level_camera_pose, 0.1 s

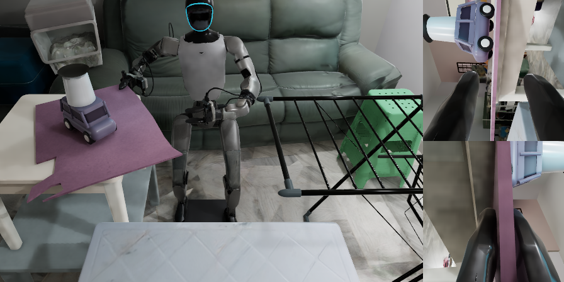R -387 764 1293, -19 -4 -98, 0 -100 4, 9. L -82 764 1101, -98 -1 -18, -1 100 1, 41. Camera 1651, 1 63 78, 100 -1 0
R403691573481496402500400504009 L480691525402499482499600501041

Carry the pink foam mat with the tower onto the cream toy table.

R402690572471494404501400506000 L480691525402499481499600501042
